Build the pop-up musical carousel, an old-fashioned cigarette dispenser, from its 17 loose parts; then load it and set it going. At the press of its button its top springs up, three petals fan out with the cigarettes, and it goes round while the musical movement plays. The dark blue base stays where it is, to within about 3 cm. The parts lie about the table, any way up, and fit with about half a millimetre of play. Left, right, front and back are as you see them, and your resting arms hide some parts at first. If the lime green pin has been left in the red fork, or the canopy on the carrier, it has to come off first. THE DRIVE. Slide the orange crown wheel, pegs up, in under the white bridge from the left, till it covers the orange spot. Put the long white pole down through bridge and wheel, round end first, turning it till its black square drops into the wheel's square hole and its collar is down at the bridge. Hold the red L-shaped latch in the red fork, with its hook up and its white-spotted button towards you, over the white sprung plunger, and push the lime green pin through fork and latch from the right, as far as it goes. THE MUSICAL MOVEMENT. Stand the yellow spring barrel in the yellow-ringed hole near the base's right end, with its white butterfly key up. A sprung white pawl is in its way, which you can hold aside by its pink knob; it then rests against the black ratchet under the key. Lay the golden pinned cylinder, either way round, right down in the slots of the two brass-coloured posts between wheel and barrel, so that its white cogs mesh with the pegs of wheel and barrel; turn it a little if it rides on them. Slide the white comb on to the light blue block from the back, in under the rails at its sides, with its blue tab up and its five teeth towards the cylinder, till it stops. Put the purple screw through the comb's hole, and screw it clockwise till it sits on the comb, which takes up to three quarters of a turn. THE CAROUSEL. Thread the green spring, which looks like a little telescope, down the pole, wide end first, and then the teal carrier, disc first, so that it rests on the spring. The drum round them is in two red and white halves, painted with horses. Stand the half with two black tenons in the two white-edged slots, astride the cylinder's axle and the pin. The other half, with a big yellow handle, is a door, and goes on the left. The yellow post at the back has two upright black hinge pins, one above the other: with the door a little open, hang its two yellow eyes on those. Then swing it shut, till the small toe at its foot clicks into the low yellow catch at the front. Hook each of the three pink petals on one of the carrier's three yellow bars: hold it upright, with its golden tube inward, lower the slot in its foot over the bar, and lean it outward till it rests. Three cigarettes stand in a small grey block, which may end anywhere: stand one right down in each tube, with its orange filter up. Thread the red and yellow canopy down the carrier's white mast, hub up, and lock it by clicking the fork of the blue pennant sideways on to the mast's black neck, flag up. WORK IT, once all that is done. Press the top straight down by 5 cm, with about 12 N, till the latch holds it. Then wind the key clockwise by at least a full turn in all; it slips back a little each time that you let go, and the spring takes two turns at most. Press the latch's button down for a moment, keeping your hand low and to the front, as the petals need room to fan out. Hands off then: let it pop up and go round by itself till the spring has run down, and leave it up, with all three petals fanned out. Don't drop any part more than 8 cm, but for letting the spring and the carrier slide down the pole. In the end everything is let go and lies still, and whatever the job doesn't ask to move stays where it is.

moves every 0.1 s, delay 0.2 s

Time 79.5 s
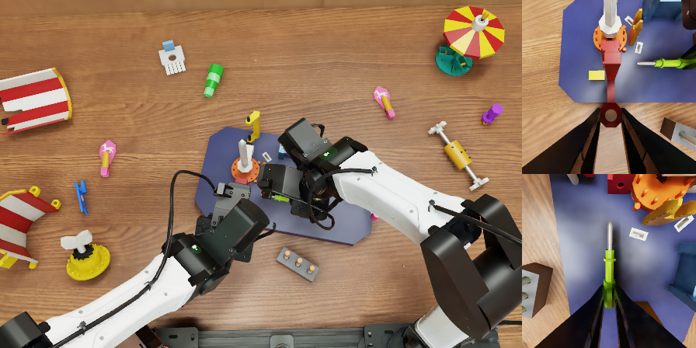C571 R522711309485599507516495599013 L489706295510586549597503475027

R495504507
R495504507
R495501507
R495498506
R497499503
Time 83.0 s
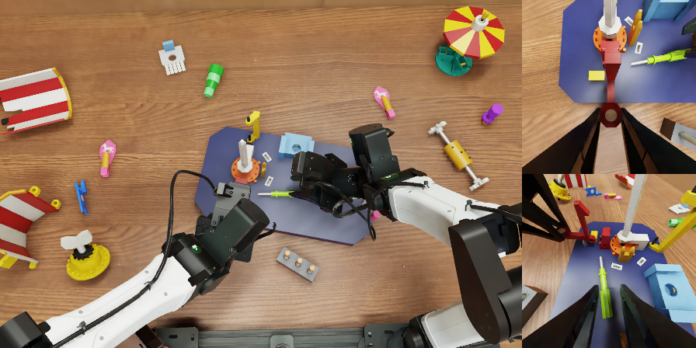C571 R518706314425564516516494599029 L489706295510586549597503475027

R501497505505496481500
R501497506506495479500
R501497507506494478500
R502497508506494478500
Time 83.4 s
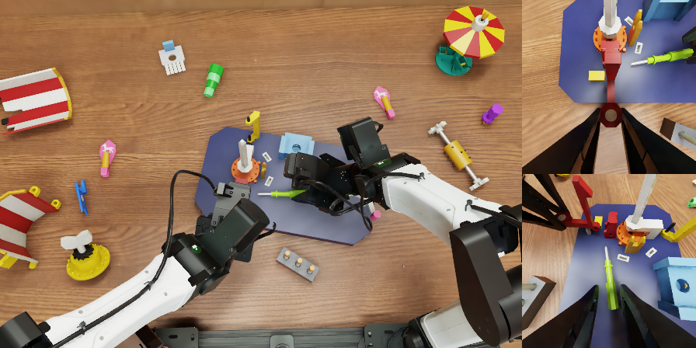C571 R520708312439578509511498599029 L489706295510586549597503475027

R502498508506494478500
R503499508506494478500
R503499508505494478500
R500502509506496485500
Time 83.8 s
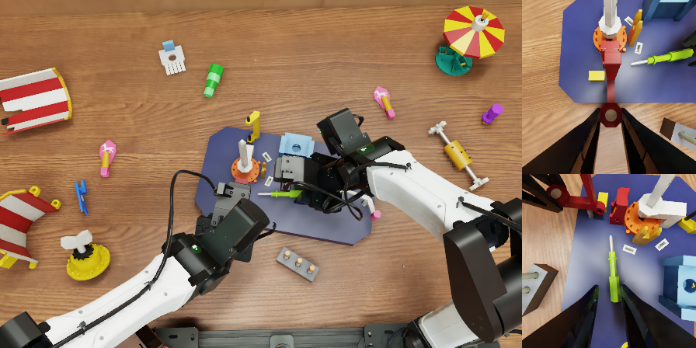C571 R521708311458591503504498600029 L489706295510586549597503475027

R496505511507497492500
R495505509506498496495
R493505506505498498495
R493502504504498499500
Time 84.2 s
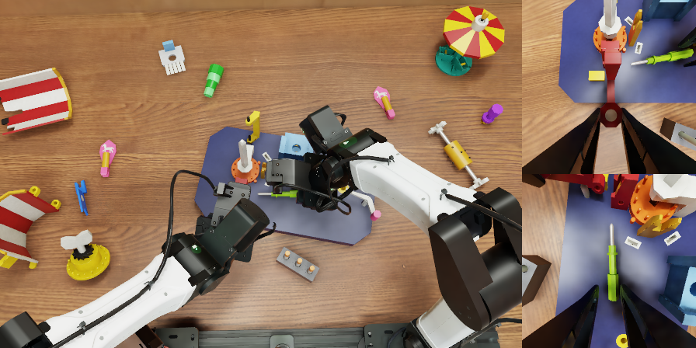C571 R522711312469595504502497600027 L489706295510586549597503475027

R493502502503499499500
R495501501
R495500500
R496498500502499500495
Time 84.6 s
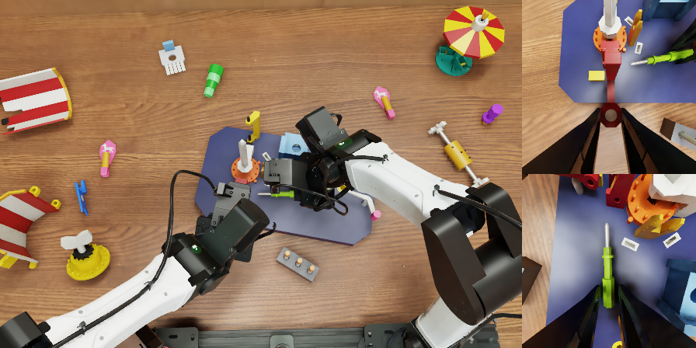C571 R521713314470595505501495600025 L489706295510586549597503475027

R496498500502499500495
R496498500502499500493
R496498500502499500495
R497498499
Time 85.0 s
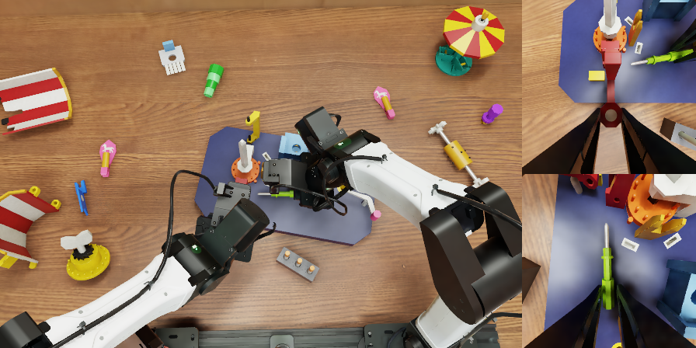C571 R521713314470595506501494600018 L489706295510586549597503475027

R498499499
hold
hold
R500499497500505501500
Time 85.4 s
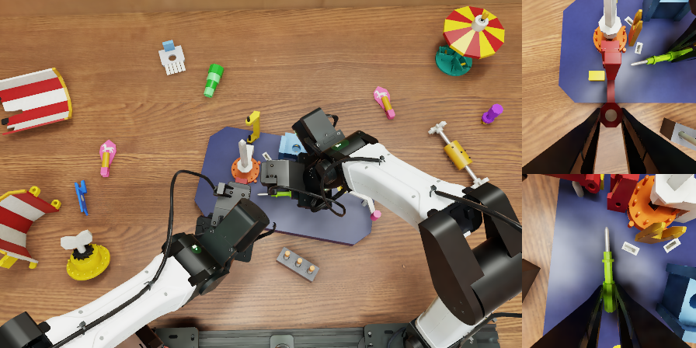C571 R520713314470595506500493600016 L489706295510586549597503475027

R499499495500510502500
R499498492500514503500
R499498489499516503500
R500498488498517503500
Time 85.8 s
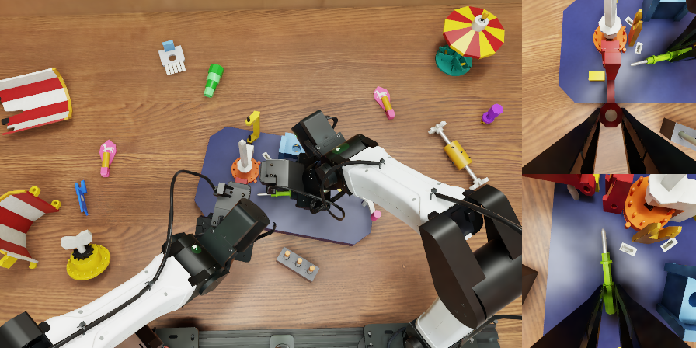C571 R519713313469594510507491599016 L489706295510586549597503475027

R500498489498517503500
R501498492500512510500
R501498495501508516500
R502498493500503521500
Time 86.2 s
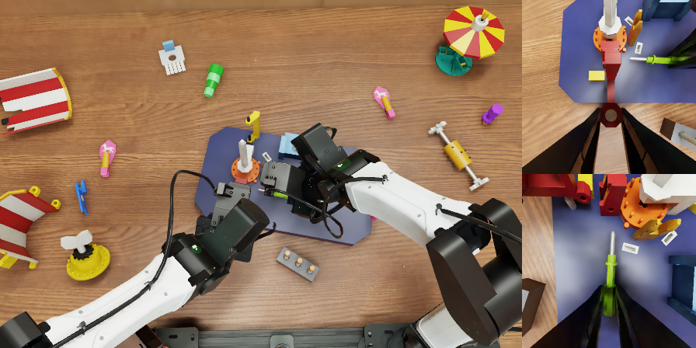C571 R518713311466593517522491597016 L489706295510586549597503475027

R501499491499501523500
R500499489499499523500
R499499488499498523500
R499499487498497524500
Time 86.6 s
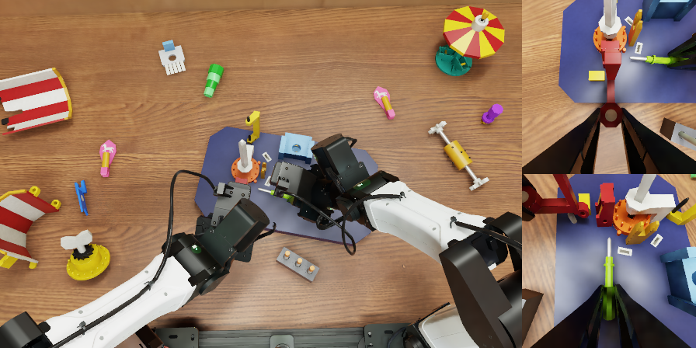C571 R518713311447581524527490596016 L489706295510586549597503475027

R499499485498496524500
R499499486496496517500
R499502486494497510500
R498501491495498506500
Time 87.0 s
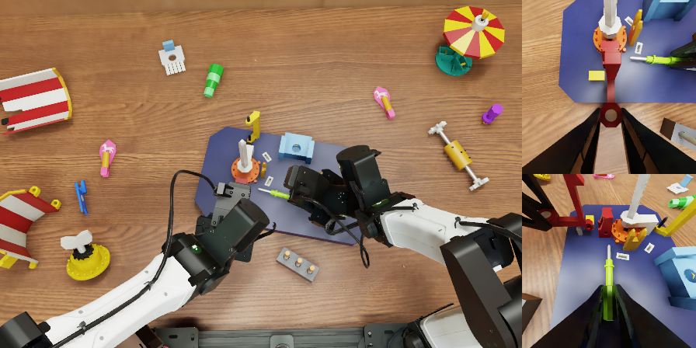C571 R518712310430566527528491596016 L489706295510586549597503475027

R500501494496499504500
R501502495496499502500
R502503496496499502500
R501502497497499501500
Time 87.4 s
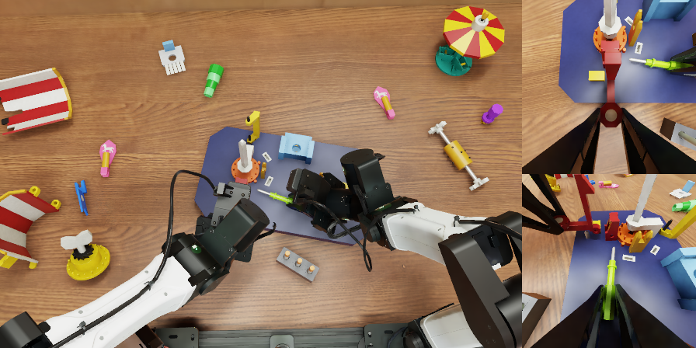C571 R517712309427564525527494596016 L489706295510586549597503475027

R501502497
hold
hold
hold
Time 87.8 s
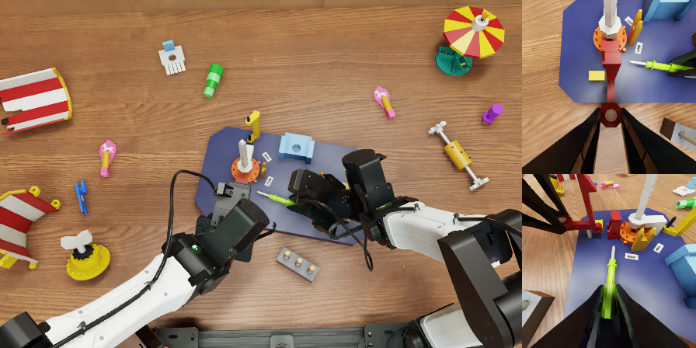C571 R517712308426563523527497596016 L489706295510586549597503475027

hold
hold
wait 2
R500500501501500500495
R500500501500500500495
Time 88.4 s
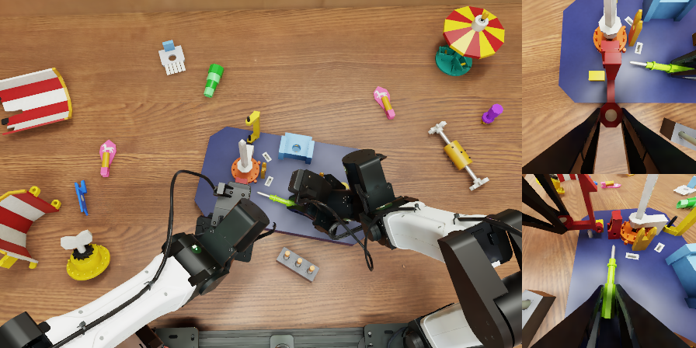C571 R517712308426563522527497596016 L489706295510586549597503475027

R500500501500500500494
R500500501500500500495
R500500501500500500495
R496498503506499498506
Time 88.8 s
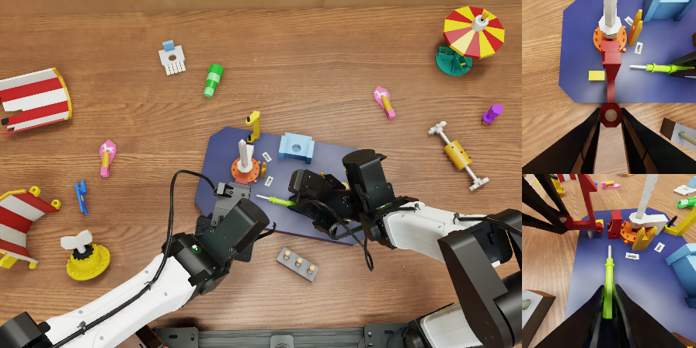C571 R517713308426563522527497596013 L489706295510586549597503475027

R493496504511498497500
R493495506513498497500
R494498505513497496500
R495499507514497495500
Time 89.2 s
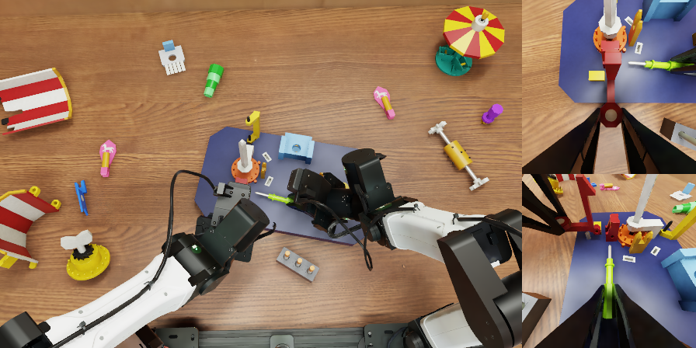C571 R516712309426562526526491596013 L489706295510586549597503475027

R497500505511497496500
R497502505510497495500
R497502506511497495500
R497501505510498496500
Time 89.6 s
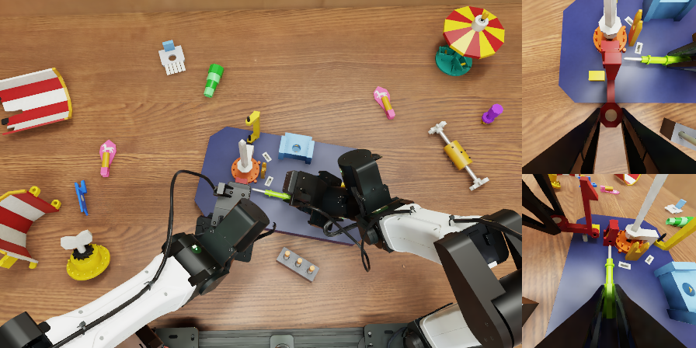C571 R515711311427561530523480595013 L489706295510586549597503475027

R497500503507499497500
R498501500504499498500
R498501499503499498500
R498501499
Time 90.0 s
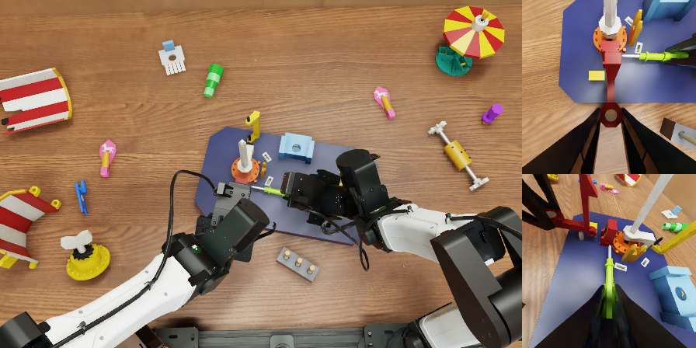C571 R515711313428561533521473594013 L489706295510586549597503475027

R498501499
hold
hold
hold
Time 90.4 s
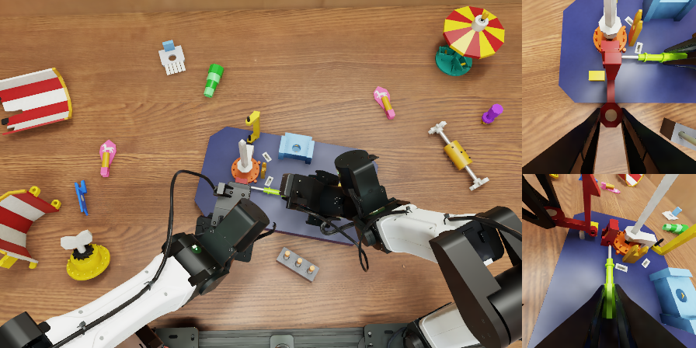C571 R515712313428561534520471594013 L489706295510586549597503475027

hold
hold
R499499500500499501500
R499498499
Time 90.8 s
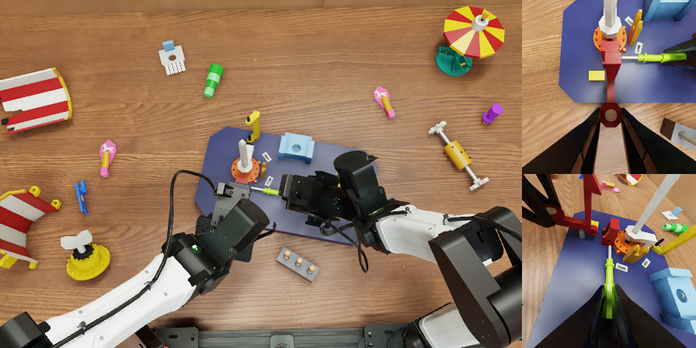C571 R514712313429561534519471594013 L489706295510586549597503475027

R498498499
R496498499500498501500
R496498499
R497498499
R497498500
R497498500
R498498500
R498498500
R498498500
R498498500
R498498501
R498498501
R499498502
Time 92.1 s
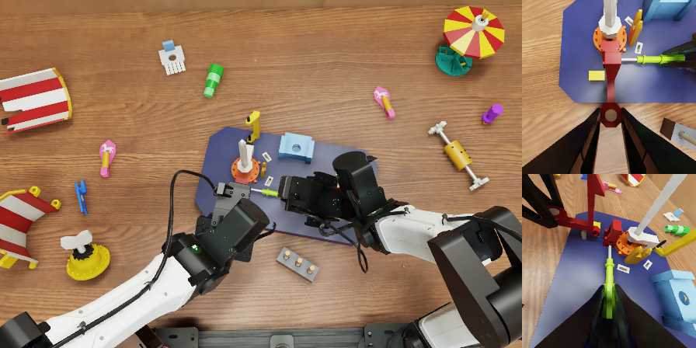C571 R514712312428561533518471594013 L489706295510586549597503475027

R499498502
R499498502
R499498502
R499498502
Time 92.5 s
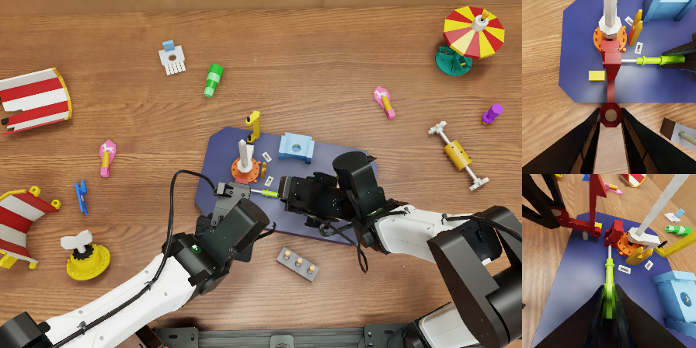C571 R514712312428561532518471594013 L489706295510586549597503475027

R499498502
R499498502
R499498502
R499498502
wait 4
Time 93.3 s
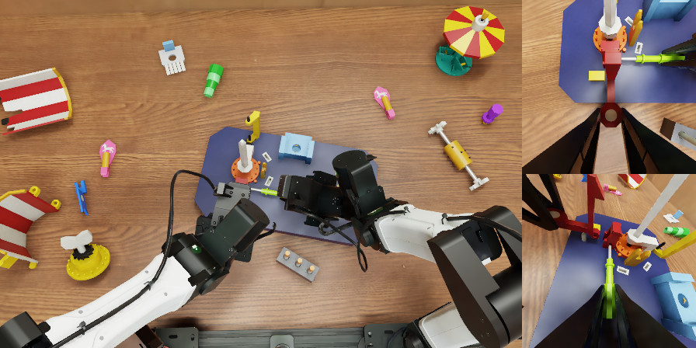C571 R513711313427561533518471594013 L489706295510586549597503475027

R499500500
R498500501
R497500501
R497500501
R498501500
hold
R498500500
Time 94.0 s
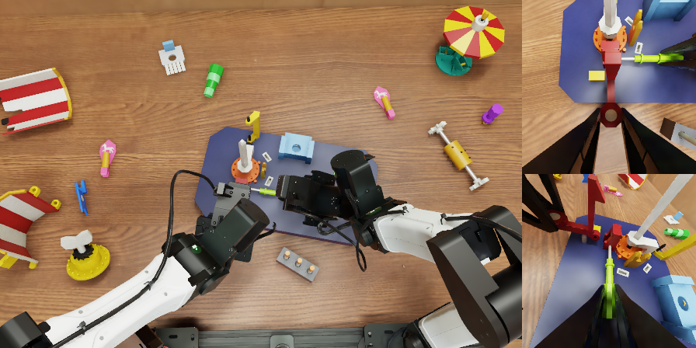C571 R513711313427560533517470594013 L489706295510586549597503475027

R498500500
R498500500
hold
hold
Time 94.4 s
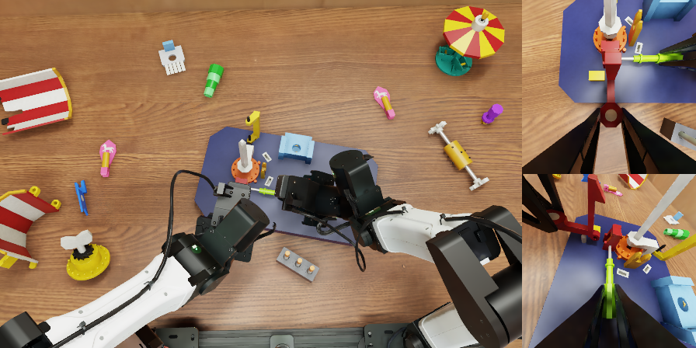C571 R512711313428561533517470594013 L489706295510586549597503475027

hold
hold
L500502502
L500503504
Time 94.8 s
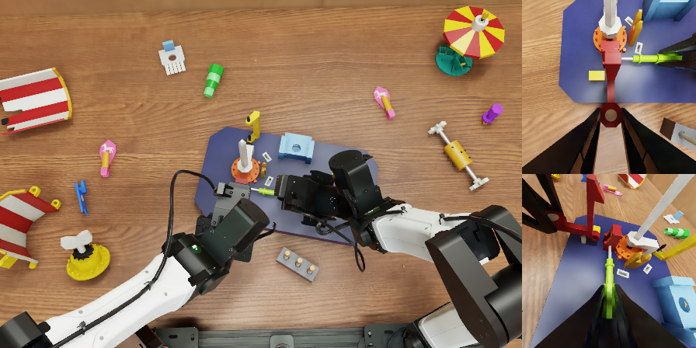C571 R512711313428561533518471594013 L489706295510586549597503475027

L500504506
L502504507
L503503508
L504502509
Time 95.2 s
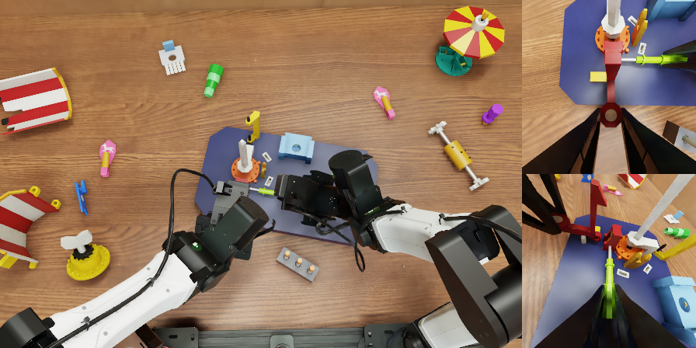C571 R512711313428561533518471594013 L489707297509586549597504477027

L505500510
L505499511
L505497512
L506496514502501498490
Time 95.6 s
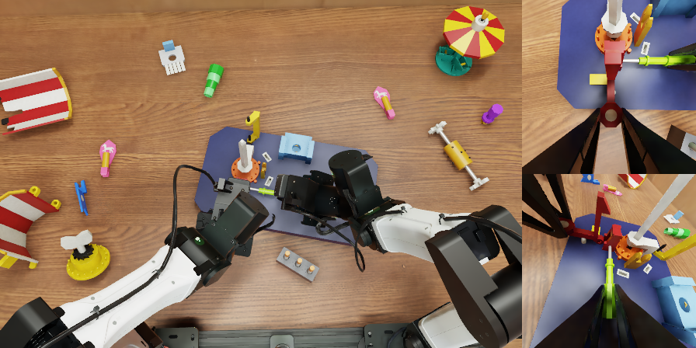C571 R512711313428561533518471594013 L489709298508588548597504476027

L506496517502501498490
L506496517502501498490
L506496517503501498490
L506495517504501498490
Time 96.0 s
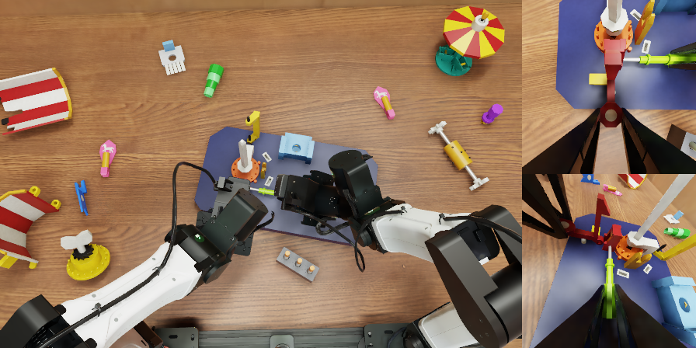C571 R512711313428561533518471594013 L489709298508589545597504475027

L506495517505500498490
L506495517505500499490
L506495517505500499490
L506494517505500499490
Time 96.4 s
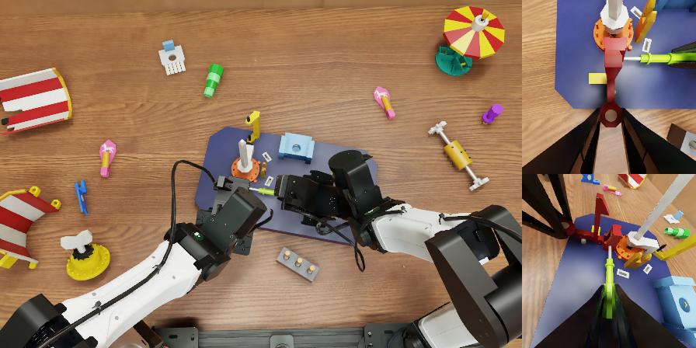C571 R512711313428561533518471594013 L488709298509589545597503475027

L506494517505500498490
L506494517505500498490
L506495512504500499490
L506495508503501499490
L506495506502501500490
L506495505
L505495503501501499490
L505495500501501499490
L504495497500501500490
L504496495
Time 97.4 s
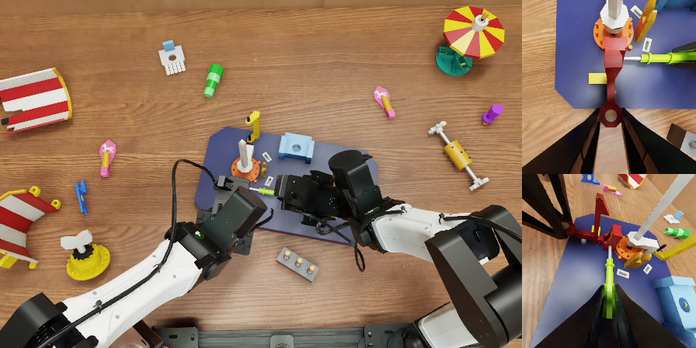C571 R512711313428561533518471594013 L488709298508589544597503475027

L503496495
L503497496
L503498496
L503498497
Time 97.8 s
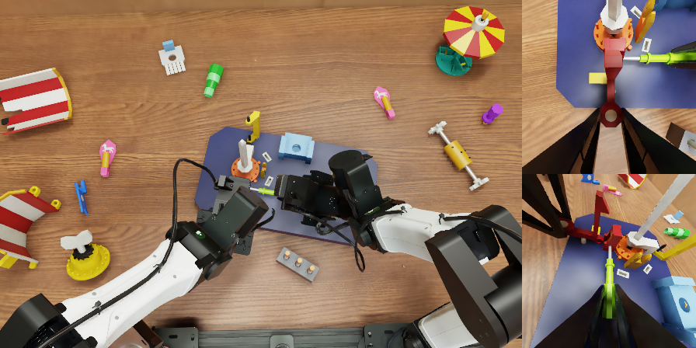C571 R512711313428561533518471594013 L488709298508589544597504475027

L503498497
L503498496
L502499497
L501499498
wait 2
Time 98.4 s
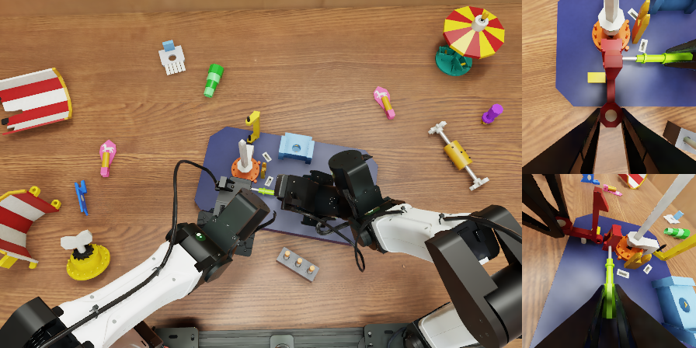C571 R512711313428561533518471594013 L489708297508589545597504475027

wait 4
L500501501499499500490
L500501503
L500501504498499499490
L501501506
L502501506
L502501508
L503501507
L504501505
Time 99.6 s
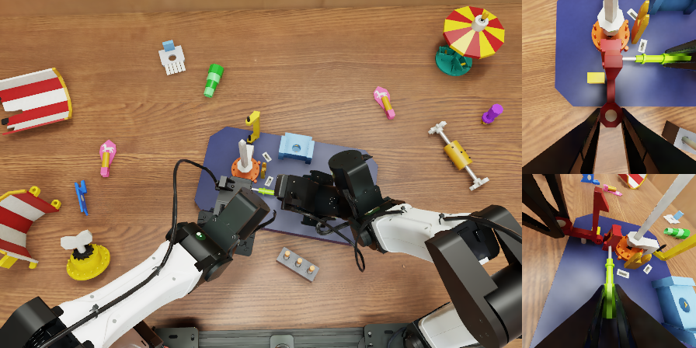C571 R512711313428561533518471594013 L489708297509589544597503475027

L505500505
L506500505
L503501505
L500501505
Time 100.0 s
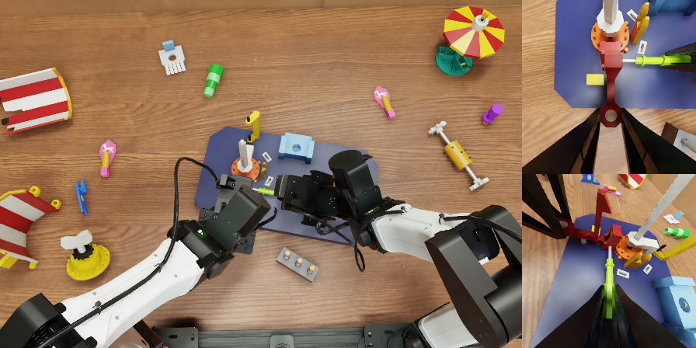C571 R512711313428561533518471594013 L490708298509590544597503475027

L499501505
L499501505
L497501505
L496501506
L498501506
L501501505
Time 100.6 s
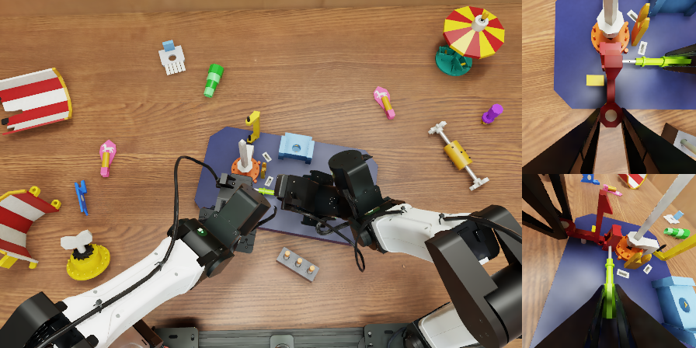C571 R512711313428561533518471594013 L489708298509590543597502476027

L502501505
L503501505
L503501507
L503501509
L503500510
L503500511
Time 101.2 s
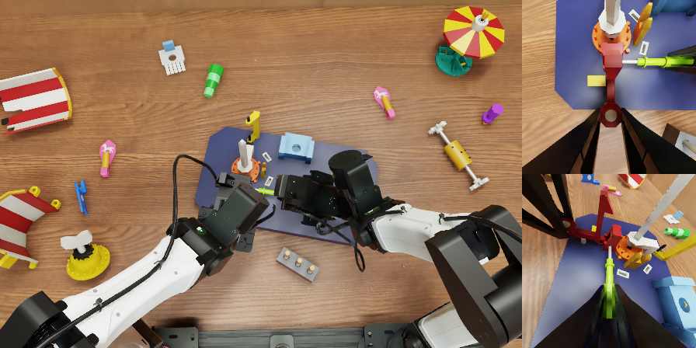C571 R512711313428561533518471594014 L489708298508590543597503475027

L503500512
L503500512
L502500510
L502500509
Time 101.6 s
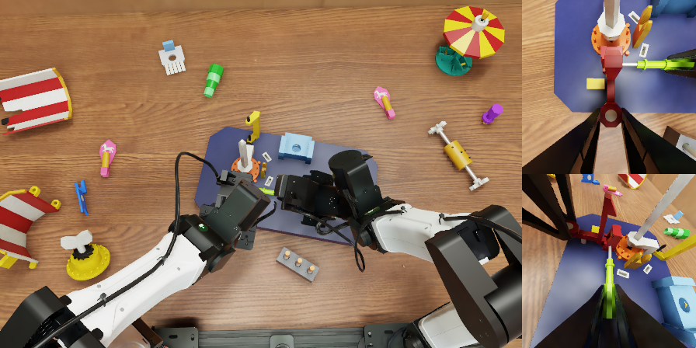C571 R512711313428561533518471594014 L490708300508590543597503475027

L502500508
L502500508
L502500508
L501500506
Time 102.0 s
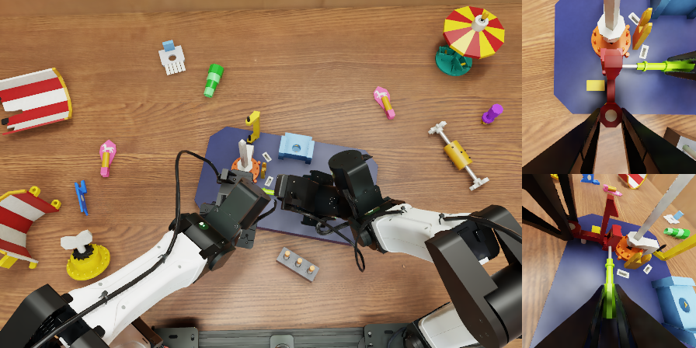C571 R512711313428561533518471594014 L490708301508590543597503476027

L501500503
hold
hold
hold
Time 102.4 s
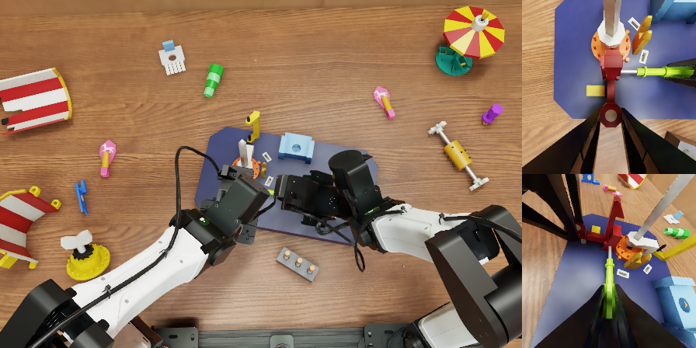C571 R512711313428561533518471594014 L490708302509590543597502475027

hold
L500499501
L500498501
hold
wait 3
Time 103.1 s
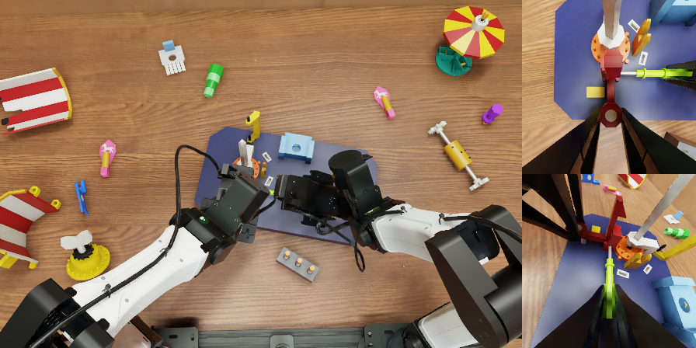C571 R512711313428561533518471594014 L490708302509590543597502475027

R497499500500500501508
R494498501500499501500
R492498501500499502500
R490496501
R492497500
R495498500
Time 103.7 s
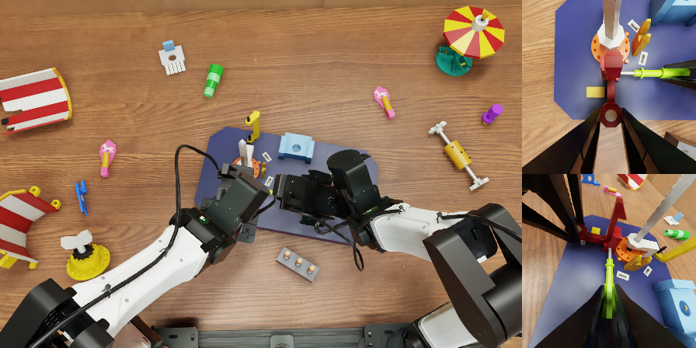C571 R511711313427560533517470594014 L490708302509590543597502475027

R497499500
R497499500
R497499500
R497500500
hold
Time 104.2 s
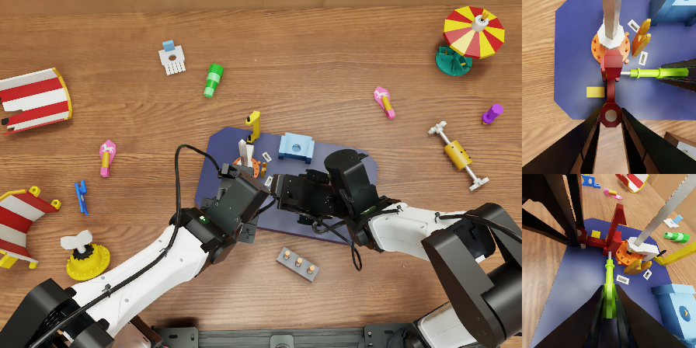C571 R510711313427560533517470594014 L490708302509590543597502475027

hold
hold
hold
L500500500500499500514
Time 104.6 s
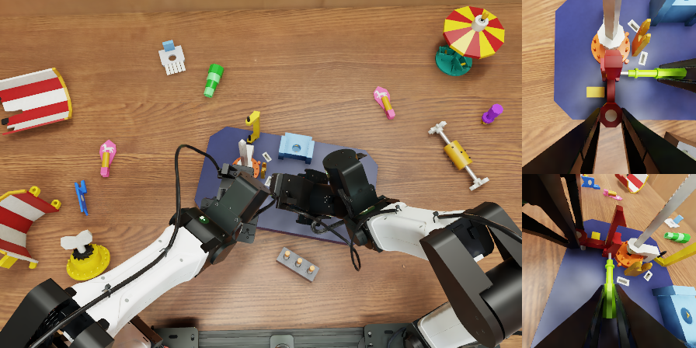C571 R509711313426559533518471594014 L490708302509590543597502475027

L500500500499499500513
L500500501500499500511
hold
L499502499
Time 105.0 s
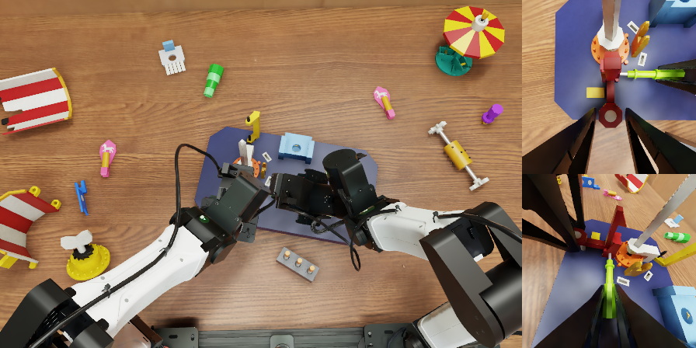C571 R509711313426559533518471594014 L491707303509590543597502475039

L499502499
R499499501501498504500 L498495495
R497499501502497507500 L498488492
R499499500501497507500 L499485493
R500499499500498504500 L503480498503500498500
